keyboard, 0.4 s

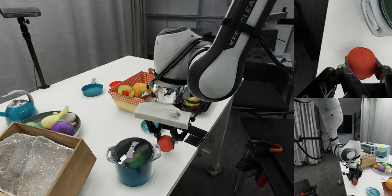R 52 416 453, -1 100 1, -92 -2 39, 43. Camera 459, -1 48 87, 100 2 0

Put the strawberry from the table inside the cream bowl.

> d24 r33 w48 x40
